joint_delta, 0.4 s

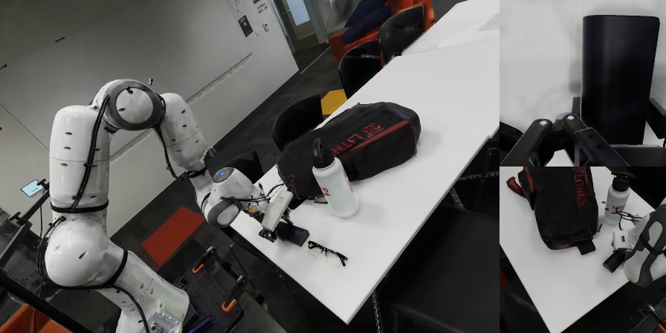R joints -6 41 6 -147 12 200 -110, 435 -14 19, 21 -1 -98, -97 -9 -20, 60. Camera 156 -692 681, 36 82 -44, 68 -56 -48

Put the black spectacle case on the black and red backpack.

R545344473446525397508460
